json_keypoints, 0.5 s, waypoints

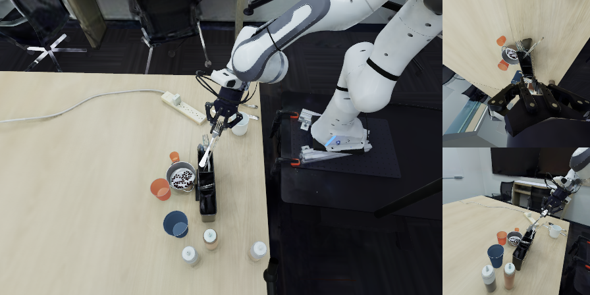R 463 170 257, 28 54 -80, -96 10 -28, 26. Camera 390 642 982, 6 -49 -87, -99 -12 0
{"arm": {"points": [428.9, 105.5, 352.3, 485.1, 167.4, 263.2, 440.9, 172.0, 250.5]}}

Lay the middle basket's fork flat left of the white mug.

{"arm": {"points": [399.9, 98.5, 380.4, 427.7, 133.0, 268.4, 409.5, 141.4, 268.3]}}
